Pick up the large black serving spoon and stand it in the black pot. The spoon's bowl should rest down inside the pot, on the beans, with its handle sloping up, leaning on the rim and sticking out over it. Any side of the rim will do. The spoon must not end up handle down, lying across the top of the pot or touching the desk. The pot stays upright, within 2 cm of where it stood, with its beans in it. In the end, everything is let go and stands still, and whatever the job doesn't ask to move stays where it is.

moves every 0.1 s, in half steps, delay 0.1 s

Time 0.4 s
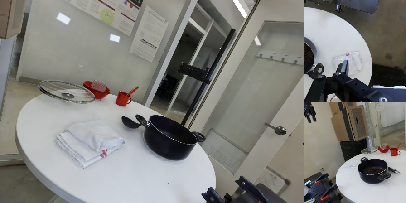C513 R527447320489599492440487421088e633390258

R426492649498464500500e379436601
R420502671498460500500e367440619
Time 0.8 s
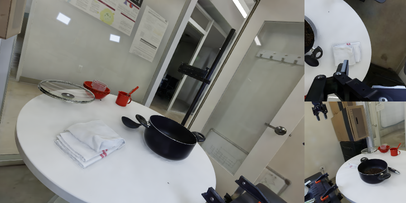C513 R519447339490599490454487412088e619383270

R431550731500454500500e354480672
R441570745500452500500e356500684
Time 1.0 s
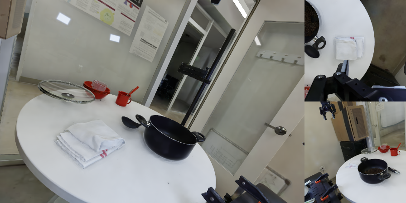C513 R514452358491599489466486407088e607381283

R455592755500452500500e362522694
R468570686500466500500e400526645
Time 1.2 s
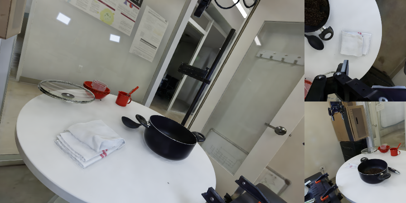C513 R512459375492599487476486404088e598382295

R480584690502464498500e406542647
R492602700504460500500e414560653
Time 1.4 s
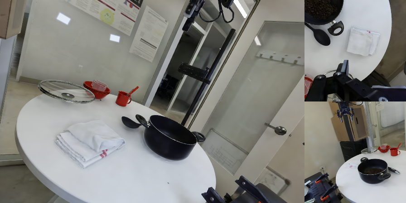C513 R512467388494599486484485402088e592384305

R510628728504454500500e418582671
R510602676502466500500e439570635
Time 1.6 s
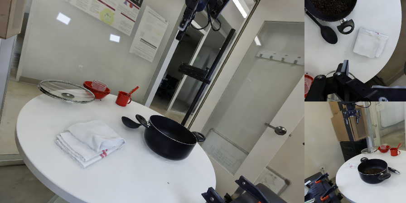C513 R514476402495599486494486401088e587389316

R522626680502466500500e446588643
R536642682502460500500e454606643
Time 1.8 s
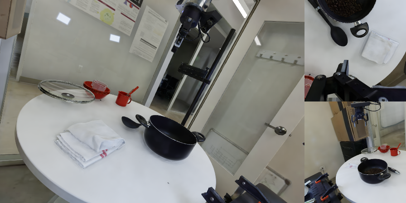C513 R516483411496599485499485401088e584393323

R556668691504454500500e460626648
R578692693502454498500e468646650
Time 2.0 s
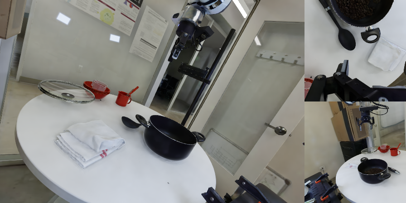C513 R522498426499599485512485402088e581402335

R556642641502466498500e477616610
R559644629502468498500e485622600
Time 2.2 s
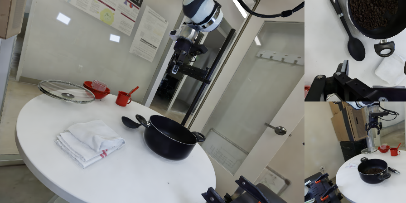C513 R528510434500599484518484403088e580408341

R565642619504464498500e493624590
R581652617504462498500e499634586
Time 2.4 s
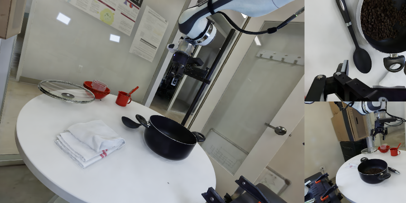C513 R532520441502599483526483405088e579417348

R593662609502462498500e507640580
R593658595500464498500e511638570
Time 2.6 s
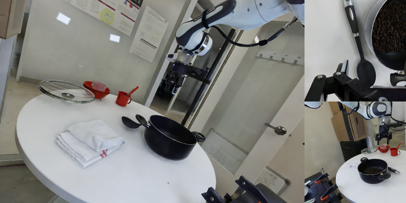C513 R542535448505598483536482408088e580427355

R581640579502468498500e513628558
R565614565502472498500e510610542
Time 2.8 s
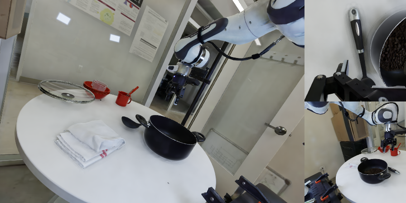C513 R548544452507598482541481411088e581434358

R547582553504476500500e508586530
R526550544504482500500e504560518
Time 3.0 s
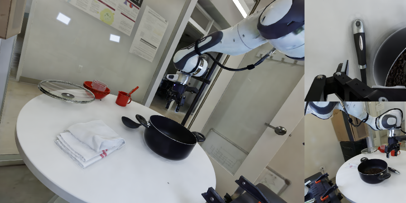C513 R553554454508598481546480414088e582442361

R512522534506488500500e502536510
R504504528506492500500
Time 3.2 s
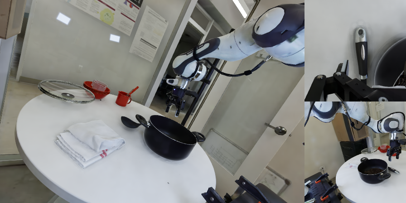C513 R554556456509598482548480415088e582444362

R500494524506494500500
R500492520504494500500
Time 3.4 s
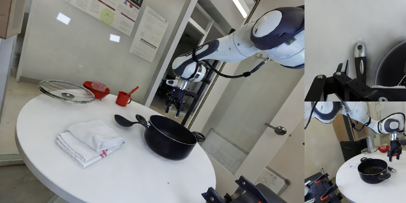C513 R554556456509598482548480415088e582445362

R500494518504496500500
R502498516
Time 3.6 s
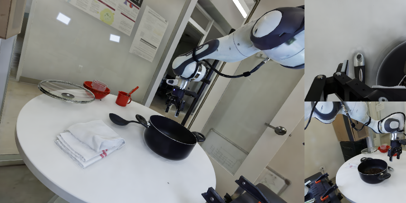C513 R554555457509598483549481415088e582445362

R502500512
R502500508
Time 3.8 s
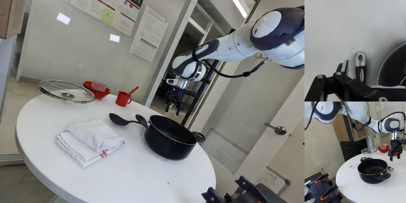C513 R554555458509598484549481415088e582445362

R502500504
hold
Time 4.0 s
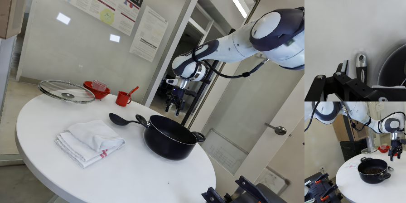C513 R554555458509598484550482415088e582446363

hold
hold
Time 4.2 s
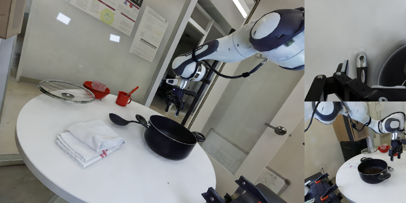C513 R553555458509598484550482415088e582446362

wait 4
R474494484
R450488469502498502500
R426482455
R432480455
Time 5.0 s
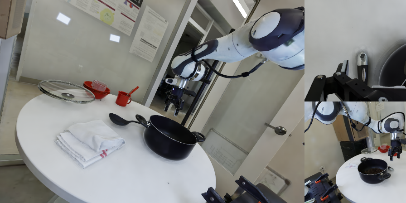C513 R550556457509598485552483416088e580445362

R429476447
R429474443502504502500
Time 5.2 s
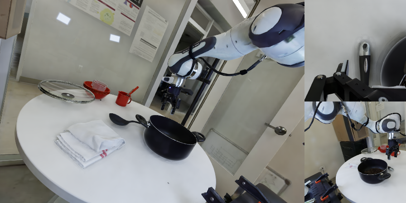C513 R544555455509599485553483417088e578443361

R423474439
R439476445
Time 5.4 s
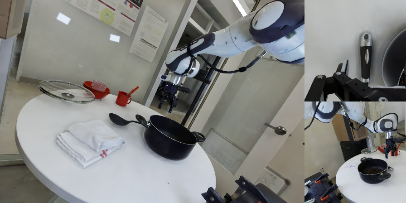C513 R537553451508599486553484417088e576441359

R437478441502504502500
R433480441
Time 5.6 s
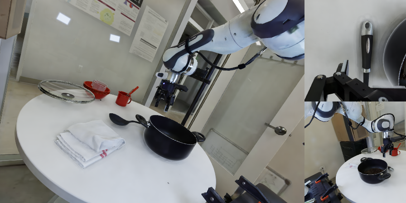C513 R533553449508599486553484417088e574440358

R425480435504504502500
R439482443
